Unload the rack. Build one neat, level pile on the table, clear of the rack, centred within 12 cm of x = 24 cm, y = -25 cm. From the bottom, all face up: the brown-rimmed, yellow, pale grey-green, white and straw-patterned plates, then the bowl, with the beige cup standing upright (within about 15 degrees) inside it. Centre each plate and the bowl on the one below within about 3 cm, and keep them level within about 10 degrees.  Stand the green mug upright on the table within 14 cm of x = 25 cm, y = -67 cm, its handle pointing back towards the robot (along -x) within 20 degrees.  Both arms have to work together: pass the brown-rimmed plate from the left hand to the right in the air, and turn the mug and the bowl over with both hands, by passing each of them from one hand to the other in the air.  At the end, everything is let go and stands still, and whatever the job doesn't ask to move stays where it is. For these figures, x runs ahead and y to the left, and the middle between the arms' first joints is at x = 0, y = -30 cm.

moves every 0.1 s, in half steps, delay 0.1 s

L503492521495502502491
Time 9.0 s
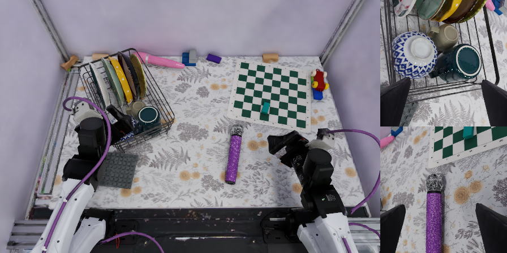C560 R578705354494531595580559485087 L445696367497540592584451525086

L506484539487506506491
L511472565480508509479
L511458585479512511485
L507458576482510510489
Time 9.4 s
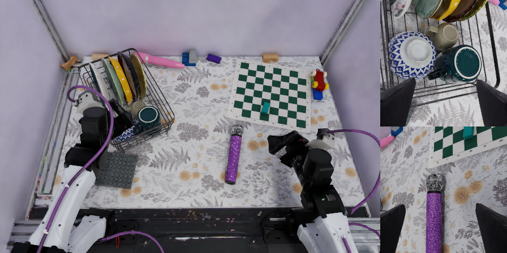C560 R578705354494531595580559485087 L447696373498548588585454527069

L505466572483510512485
L506468569483512512485
L506470569485510511489
L508476577485510511484
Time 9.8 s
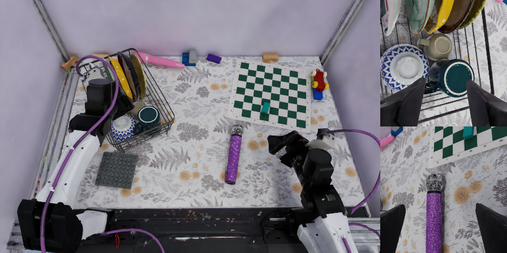C560 R578705354494531595580559485087 L449693386500557582588461527049

L505482576482510510485
L504480568487508510489
L504484568485510511500
L502490558485508511500
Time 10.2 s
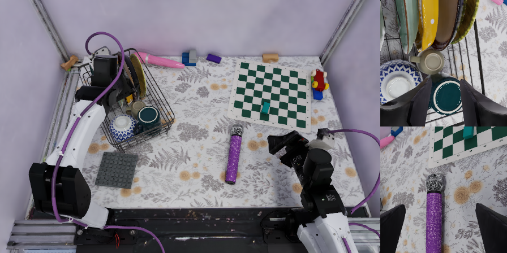C560 R578705354494531595580559485087 L451691399501564577590466527034

L502488554486508508500
L500494546486508508500
L499500533484508509500
L498498529484508509500
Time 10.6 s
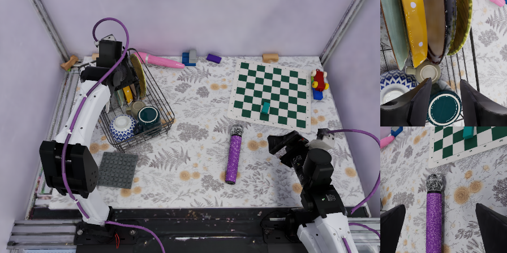C560 R578705354494531595580559485087 L453691408502569572592471526034

L496498526486508508500
L495500513490506507500
L494502507493504505500
L492504506495504504500
